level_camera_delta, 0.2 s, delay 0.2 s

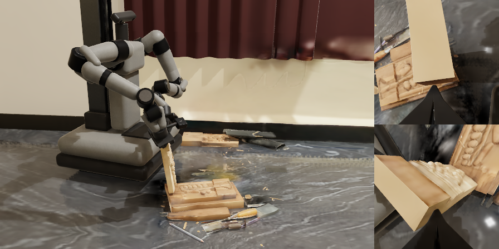R -92 619 1444, 10 82 57, 49 45 -74, 0. L -85 628 1568, 12 74 -66, -95 28 15, 0. Camera 905, 0 34 94, 100 0 0

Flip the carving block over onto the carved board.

R515515519506498500500 L516492490494501499500
